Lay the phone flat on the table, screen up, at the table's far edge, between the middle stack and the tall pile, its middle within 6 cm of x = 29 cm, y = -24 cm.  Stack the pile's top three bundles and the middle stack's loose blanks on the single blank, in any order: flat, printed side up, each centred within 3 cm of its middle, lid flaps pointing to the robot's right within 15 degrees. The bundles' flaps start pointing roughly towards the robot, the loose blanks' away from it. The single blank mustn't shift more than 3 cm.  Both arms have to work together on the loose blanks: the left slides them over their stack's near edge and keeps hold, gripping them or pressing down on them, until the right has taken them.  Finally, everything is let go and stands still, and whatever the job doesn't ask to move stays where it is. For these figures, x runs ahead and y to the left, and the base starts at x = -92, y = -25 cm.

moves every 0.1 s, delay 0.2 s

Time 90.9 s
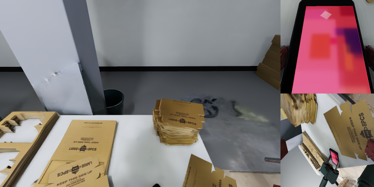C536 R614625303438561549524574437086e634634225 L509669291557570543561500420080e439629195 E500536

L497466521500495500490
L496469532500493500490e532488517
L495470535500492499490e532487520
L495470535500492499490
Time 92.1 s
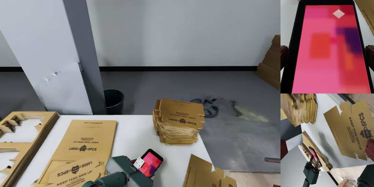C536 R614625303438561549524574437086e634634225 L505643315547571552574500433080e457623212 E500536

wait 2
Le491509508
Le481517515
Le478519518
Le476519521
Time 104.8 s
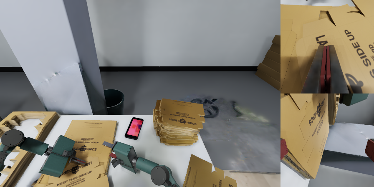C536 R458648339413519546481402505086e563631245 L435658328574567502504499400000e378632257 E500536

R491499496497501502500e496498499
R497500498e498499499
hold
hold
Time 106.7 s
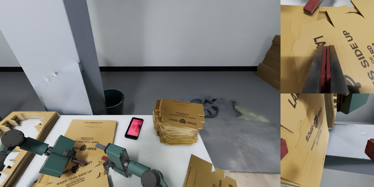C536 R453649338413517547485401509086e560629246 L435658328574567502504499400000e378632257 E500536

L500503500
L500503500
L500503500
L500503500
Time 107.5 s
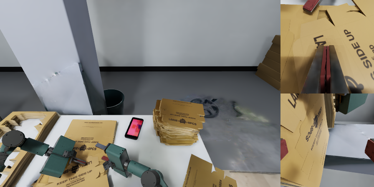C536 R453649338413517547485401508086e560629246 L435659328574567502503500400000e378632257 E500536

L500500500
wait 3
R500501500
R500502500 L500501500
L499501494
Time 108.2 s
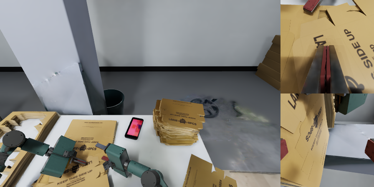C536 R453649338413517547486401509086e560629246 L435659328575567502503500400000e378632256 E500536

L498500489
L497501487
L497501488
L497501488
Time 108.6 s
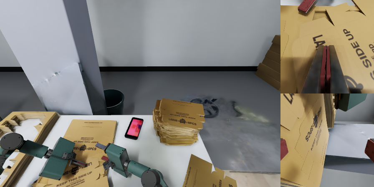C536 R452649338413516547486401509086e560629246 L435659325575566503503501400000e378633254 E500536

L498500487
L498501487
L497501487
L498500487
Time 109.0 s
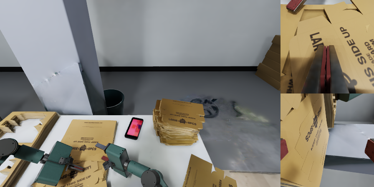C536 R452649338413516547486401509086e560629246 L434659320575566502503500400000e377635249 E500536

L498500487
L497500487
L497500487
L498501488
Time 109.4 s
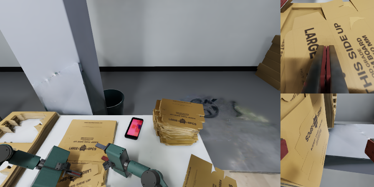C536 R452649338413516547486401509086e560629246 L434659315575566502503501400000e376636244 E500536

L498501488
L498500487
L497500487
L497501487
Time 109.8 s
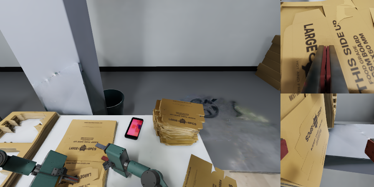C536 R452649338413516547486401508086e560629246 L433659309575566502503501400000e375636239 E500536

L498501487
L498500487
L497500487
L497501487
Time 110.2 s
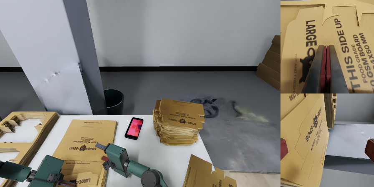C536 R452649338413516547486401508086e560629246 L432659304575566503503501400000e375637234 E500536

L497501487
L498501487
L497501487
L497501487
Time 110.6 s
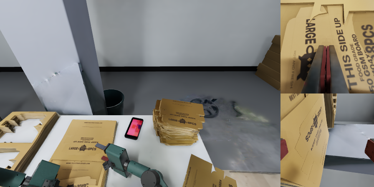C536 R452649338413516547486401508086e560629246 L430659299575566503504501400000e374637228 E500536

L497501487
L498501492
L499501493
L498500491
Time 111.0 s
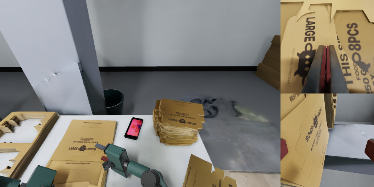C536 R452649338413517547486401508086e560629246 L429659295575566503504500400000e374637224 E500536

L498501492
L498501492
L498501492
L499501493
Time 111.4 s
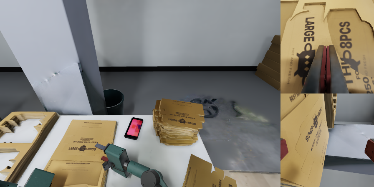C536 R452649338413517546486401508086e560629246 L429659291575566503504501400000e374637221 E500536

L499500494
L498501493
L498501494
L499501495
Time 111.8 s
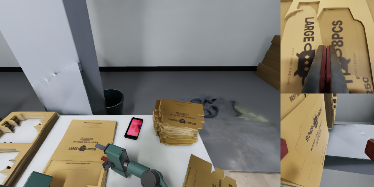C536 R452649338413517546486401508086e560629246 L428659289575566503504500400000e374636218 E500536

L499501495
L499501496
L499501496
L499501496
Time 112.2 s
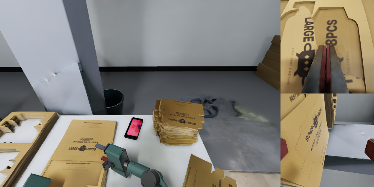C536 R452649338413517546486401508086e560629246 L428659287575566503504501400000e374636216 E500536

L499501497
L499500497
L498500496
L498501496
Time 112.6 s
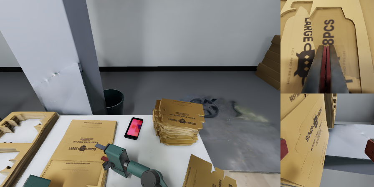C536 R452649338413517546486401508086e560629246 L428659286575566503504501400000e374636215 E500536

L499501496
L499501496
L499501496
L499501496
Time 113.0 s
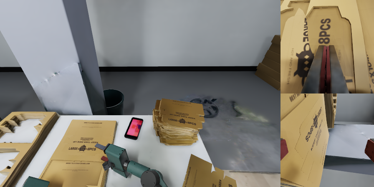C536 R452649338413517546486401508086e560629246 L428659285575566503504501400000e374636214 E500536

L499501497
L499501498
hold
hold
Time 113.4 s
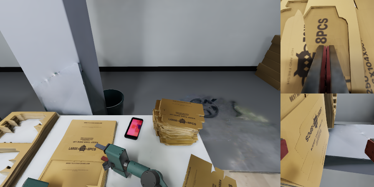C536 R452649338413517546486401508086e560629245 L428659284575566503504501400000e374636213 E500536

hold
R502479493500499500500
R504457485500498501500
R506460472501493502500
R506466461502488503500
R507470457502486504500
R507472455501484504500
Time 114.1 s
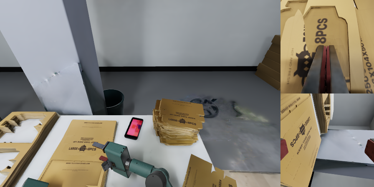C536 R455633326408514537487401506086e561631239 L428659284575566503504501400000e374636213 E500536

R504483475501491502500
R501496495
hold
hold
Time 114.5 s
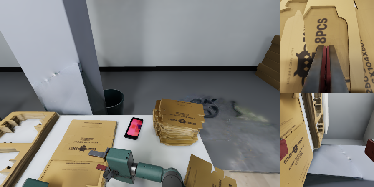C536 R456625315404510524490401503086e567634238 L428659284575566503504501400000e374636213 E500536

hold
R500502495501499500500e504502499
R501509480502496501500e513506495
R503518459503491501500e525510490
R505526440503488501500e535512486
R508530424502486501500e542512482
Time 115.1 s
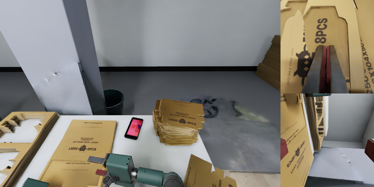C536 R457630306402509518491400499086e573636235 L428659284575566503504501400000e374636213 E500536

R512531414500485502500e544509479
R514528413498485503500e542506478
R516523419496487502500e539503481
R515515435495491502500e531501484
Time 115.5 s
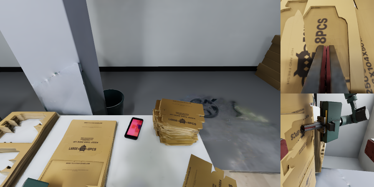C536 R461642270400505496495400496086e589640228 L428659284575566503504501400000e374636213 E500536

R510509461496495501500e519500490
R504504485e507500497
R501501497
hold
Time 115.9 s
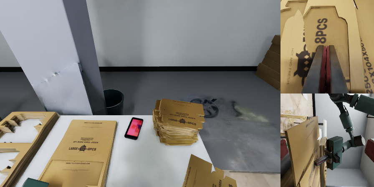C536 R465646251401504486496400501086e599640223 L428659284575566503504501400000e374636213 E500536

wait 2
R500505501
R500510501501499501500
R500512500
R500513500
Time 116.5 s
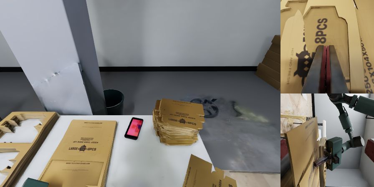C536 R466649251401503486497400499086e599640223 L428659284575566503504501400000e374636213 E500536

R499511500
R499511500
R496510500500500500491
R494509500500499500491
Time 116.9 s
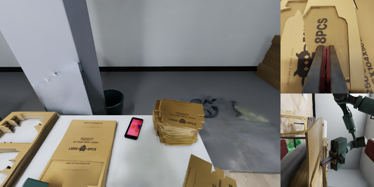C536 R465654251401503486497400499086e597640223 L428659284575566503504501400000e374636213 E500536

R492507500500499500483
R490507501500499499486
R489506500500498499482
R490506500500498500485
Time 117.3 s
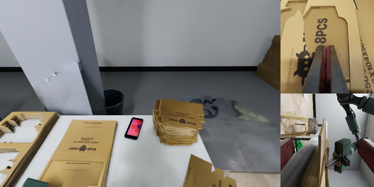C536 R462657251401503485497400500066e594640223 L428659284575566503504501400000e374636213 E500536

R490506501500499500481
R489506501500499500485
R489506500500499500482
R490507500499499499485
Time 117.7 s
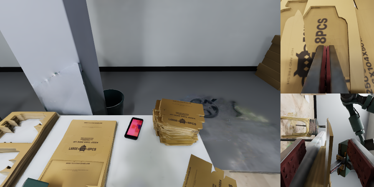C536 R458660251402504482496400499041e589640226 L428659284575566503504501400000e374636213 E500536

R494503500500499500468
R498500500500499500472
R500500500500500500487
hold
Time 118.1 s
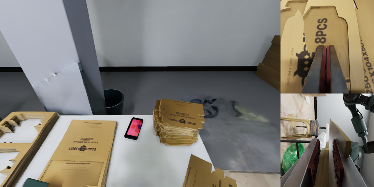C536 R455661251402503481497400500004e585640227 L427659284575566503504501400000e374636213 E500536

hold
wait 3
R500488500499500502497 L500479499500500497500
R500477500499500504497 L500458499500500494500
R520472500 L484455504501500493500
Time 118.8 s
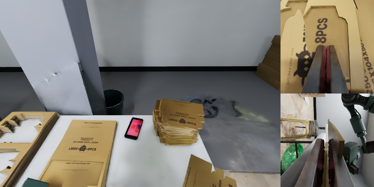C536 R455659251402502481498400500003e588640227 L427657283576565501503498400000e372635214 E500536

R540471500 L468459506501500493500
R546472500 L465460505501501493500
R546472499 L464460506500501494500
R546472499 L464460507500500497500
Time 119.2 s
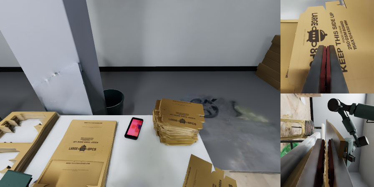C536 R468647252402500481500400501003e600640226 L417638285582556502503500400000e364631220 E500536

R547472500 L464460507
R527485500 L479477504
R506498500 L495494501
hold
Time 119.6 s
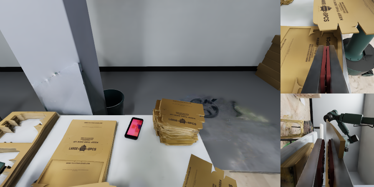C536 R485636253402500482500400500003e614639224 L403624288584555503503500400000e355625226 E500536

hold
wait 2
R499499501500501501498e500500498
R498496504500504502498e499500494
R497493509499508503498e499500487
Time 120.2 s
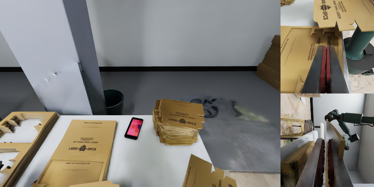C536 R485637252402500482500400500003e616638222 L403624287584555503503500400000e354625226 E500536

R496490514498512505498e498499481
R497489519498516505498e497498476
R501488524497520505498e497497471
R506489528497523505498e497495466
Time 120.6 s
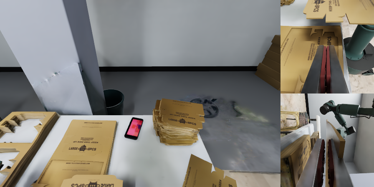C536 R483633257400494499506400502003e615638215 L403624287584555503503500400000e354625226 E500536

R512492531496525504498e496493464
R519496533495527503498e495490462
R528500534494529501498e495488460
R537505532493530499498e496485460
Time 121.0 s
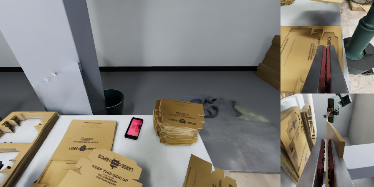C536 R488629271407489536513401502003e613634200 L403624287584555503503500400000e354625226 E500536

R545511528492530497498e496482460
R551516523491530495498e494480460
R556519517491529493498e494478463
R559522509490528492498e495477466
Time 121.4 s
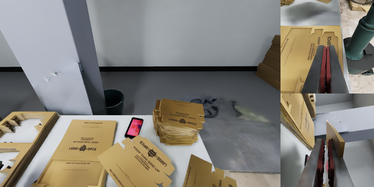C536 R507633284433499574511401508003e611627184 L403624287584555503503500400000e354625226 E500536

R560523503490526491498e496477470
R557522496490523491498e496478473
R553520491490520491498e497479476
R547518488490517492498e497480480
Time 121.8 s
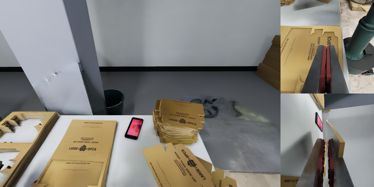C536 R532642286468517593504402519003e609618171 L403624287584555503503500400000e354625226 E500536

R538514488492513493498e498484484
R528510490495509494498e499488489
R516506493497505497498e499493494
R505502497e500498498
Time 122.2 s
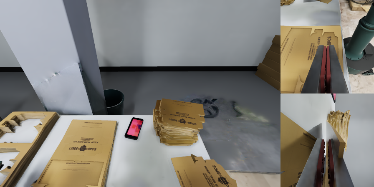C536 R549647282490530595498405530003e608612164 L403624287584555503503500400000e354625226 E500536

hold
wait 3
R504505501
R508509501
R508510501499500499498
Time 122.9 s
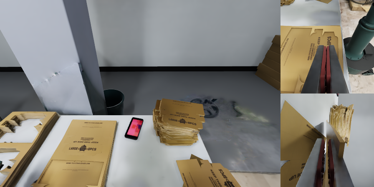C536 R551648281491531595499405531003e609611163 L403624287584555503503500400000e354625226 E500536

R508510502
R506511501497501499514
R504512499494501499508
R502513498492500500515
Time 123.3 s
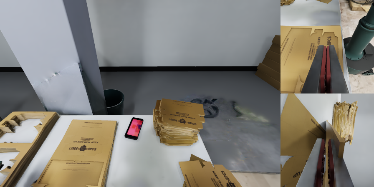C536 R555653282493533594497406533010e610611163 L403624287584555503503500400000e354625226 E500536

R500513498490500500511
R500513499490501500519
R500513498490501501514
R500511497491500500515
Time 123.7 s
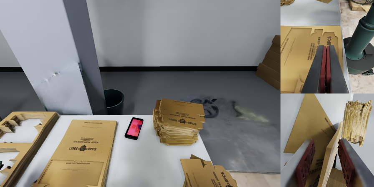C536 R555659281493546588495411546035e608611163 L403624287584555503503500400000e354625226 E500536

R500509496493500500511
R501505492496500500500
R501502489
R501501487
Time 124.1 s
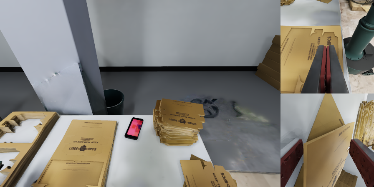C536 R555662279493555583495417555050e607611163 L403624287584555503503500400000e354625226 E500536

R501500487
R501500487
R501501487
R501499489501499501500
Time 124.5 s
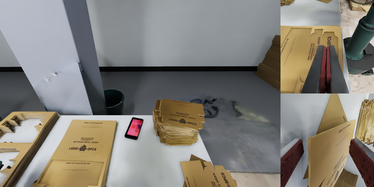C536 R556663274494555583495417555050e608608160 L403624287584555503503500400000e354625226 E500536

R501497490503498501500
R504490497508494501500
R505484503512490502500
R502481510512491501500
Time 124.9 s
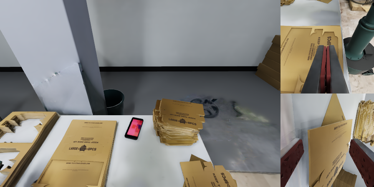C536 R556660271489549586495413549050e613604159 L403624287584555503503500400000e354625226 E500536

R499479516511493500500
R494476526508498501490
R488473534505501501490
R485470540503503501488
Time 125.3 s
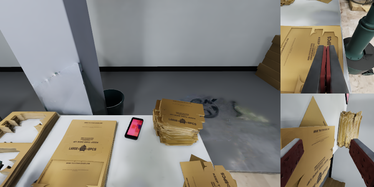C536 R557653276480537591491407536047e620605162 L403624287584555503503500400000e354625226 E500536

R483470542502505502491
R483470543502506503488
R483469543503505502490
R482469543503505501488
